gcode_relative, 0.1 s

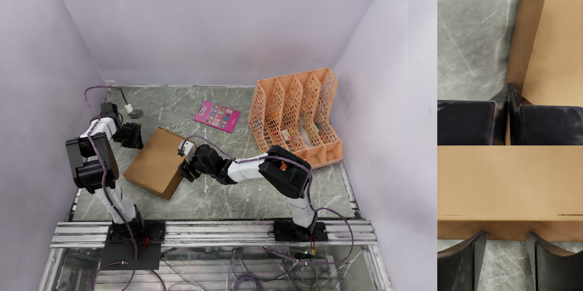R 257 144 35, 37 79 -49, 91 -42 0, 55. L 349 333 51, 36 -39 -85, -26 -92 31, 0. Camera -186 43 943, 52 -4 -85, -1 -100 4

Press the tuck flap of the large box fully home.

T1 G91 G1 X1.3 Y1.4 Z0.3 A0.0 B0.0 C0.0 S55.6
T2 G91 G1 X-0.6 Y-0.8 Z0.1
